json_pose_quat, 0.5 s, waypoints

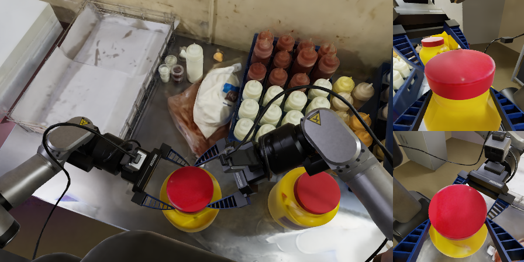R 292 7 260, -47 70 -54, 83 56 0, 92. L 275 68 214, -12 -98 -13, -99 13 0, 98. Camera 133 -23 925, 39 13 -91, 31 -95 0
{"right": {"position": [0.292, 0.007, 0.260], "rotation": [0.421, -0.412, -0.776, -0.225], "gripper": 0.092}, "left": {"position": [0.275, 0.068, 0.214], "rotation": [0.494, 0.498, -0.564, 0.436], "gripper": 0.098}}

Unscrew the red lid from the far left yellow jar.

{"right": {"position": [0.291, 0.007, 0.270], "rotation": [0.423, -0.411, -0.775, -0.226], "gripper": 0.057}, "left": {"position": [0.276, 0.069, 0.212], "rotation": [0.491, 0.501, -0.564, 0.435], "gripper": 0.059}}
